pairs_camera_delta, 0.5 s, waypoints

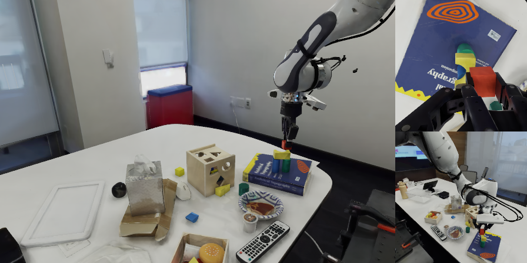R 345 43 1024, 2 94 34, -5 34 -94, 29. Camera 599, -2 -93 -36

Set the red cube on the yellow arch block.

position x=+0 y=+2 z=+12 rotation rx=+1.1 ry=+0.9 rz=+0.3 grip=-29
